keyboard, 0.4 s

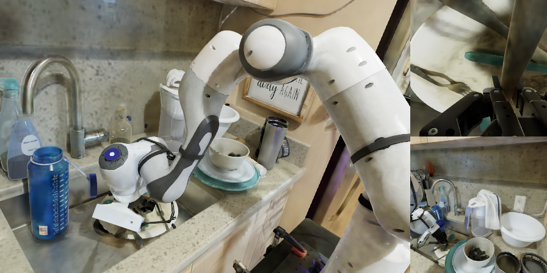R -121 616 685, 12 87 48, -97 0 24, 17. Camera 665, 7 41 91, 99 -17 0

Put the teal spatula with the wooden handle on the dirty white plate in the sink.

> f11 w1 x17
